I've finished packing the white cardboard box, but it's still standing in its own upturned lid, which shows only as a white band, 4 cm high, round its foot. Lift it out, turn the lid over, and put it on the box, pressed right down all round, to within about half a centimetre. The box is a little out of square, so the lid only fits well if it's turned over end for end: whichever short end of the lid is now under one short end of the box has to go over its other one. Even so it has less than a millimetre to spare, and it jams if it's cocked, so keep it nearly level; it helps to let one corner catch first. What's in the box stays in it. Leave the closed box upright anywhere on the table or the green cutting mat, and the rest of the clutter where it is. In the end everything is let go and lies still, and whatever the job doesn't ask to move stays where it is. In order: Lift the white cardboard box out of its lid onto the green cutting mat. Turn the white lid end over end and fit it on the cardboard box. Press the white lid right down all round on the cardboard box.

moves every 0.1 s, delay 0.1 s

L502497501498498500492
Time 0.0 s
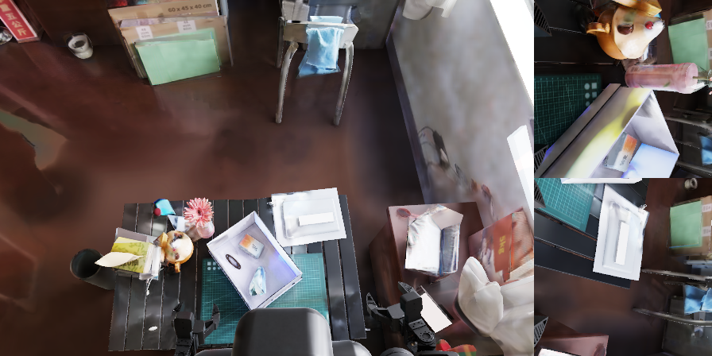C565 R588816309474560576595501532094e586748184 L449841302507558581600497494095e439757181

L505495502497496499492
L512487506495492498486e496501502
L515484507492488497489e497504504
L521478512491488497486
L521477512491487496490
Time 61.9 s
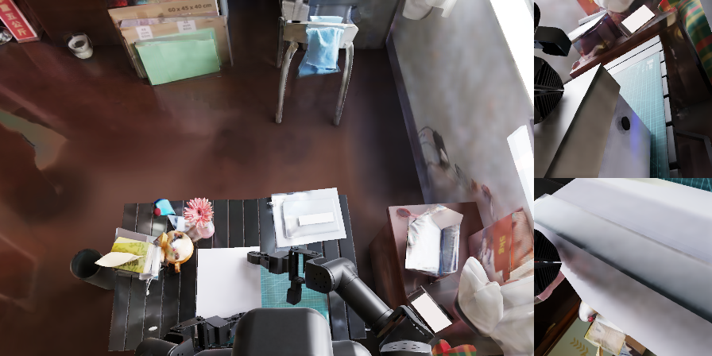C565 R486839337418549528443430456000e587771263 L491838288578551535438569537000e410760206

R510481488498500497513 L487473500500500501513
R509477487500500500530 L478474506501500501529
R511480487501500500523 L470482508500500501523
R512490485500499499516 L470490508500500501515
R511491486500499500524 L469493508501500501524
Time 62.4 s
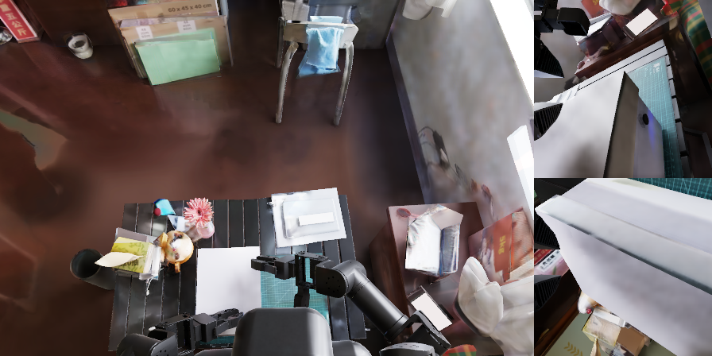C565 R492831330420553527441432457027e595770259 L481829290578552534438569537027e403753205

R512494484500500500520 L466495507500499501520
R515496482500500500515 L462496509500499501515
R509497487500500500506 L474498506500499500506e487488506
R510496489500500500520 L473499507500499501520e487488507
R511494485500500500519 L469498506500500501519
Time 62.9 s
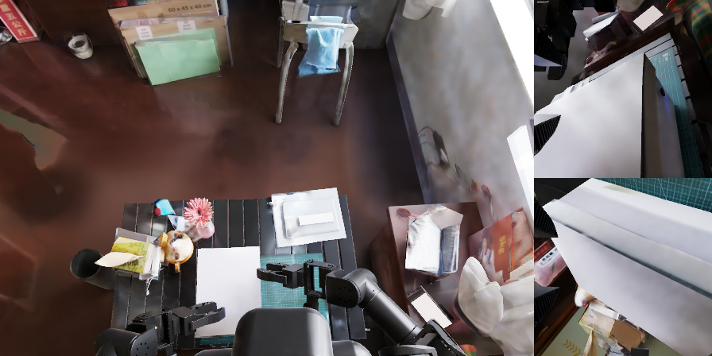C565 R498828323419553527441432457051e603767253 L467826293578552535438569537051e396747208

R515496483500500500514 L462496509500500501514
R509497488500500500506 L473497507500499501505
R510497488499500500520 L473498507500499501520
R512495485500500500519 L469497507500500500519
R515496482500500499515 L461496510500499501515
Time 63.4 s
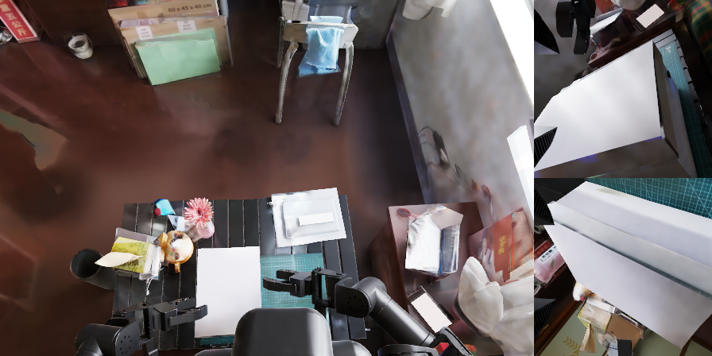C565 R503826316419552527441431457075e609764247 L453824296578552534438569537075e391742210

R509497487500500500506 L473497508500499501506
R508497490500500500510 L477498507500499501510
R509496490500500500509 L477497506500500500508
R509497489500500500507 L476497507501500500507
R507497491 L480498506
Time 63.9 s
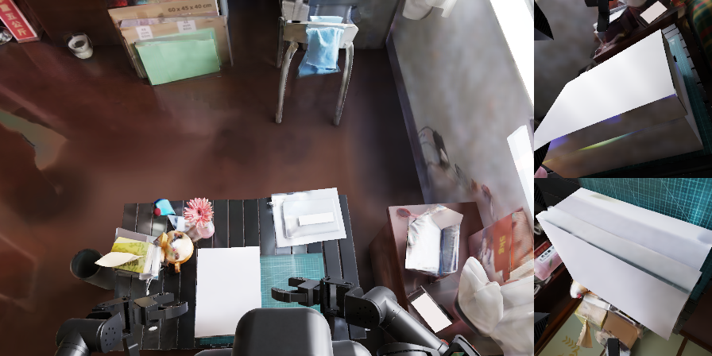C565 R509824310419553527441432457092e615760242 L440822300578552534438569537092e388739214

R505498493 L484499505e495493505
R504499496 L488498504e495493505
R503499496 L491499502
R503499496 L492500501
R503499496 L492500502
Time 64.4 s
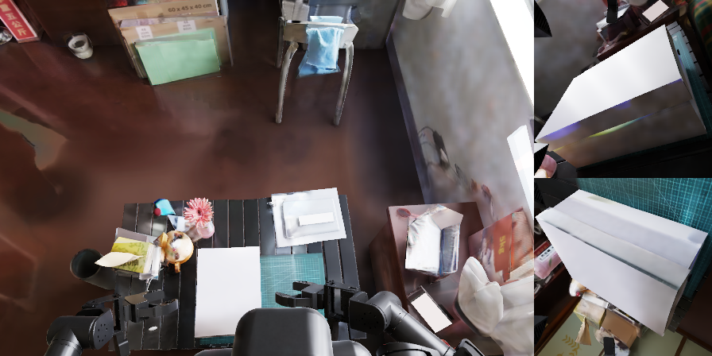C565 R511823307419553527441431457094e617758240 L434821301578552534438569537094e386736216

R502499497 L493499503
R502499497 L493499503
R502499497 L493499503
R502500498 L494500502
L496500501
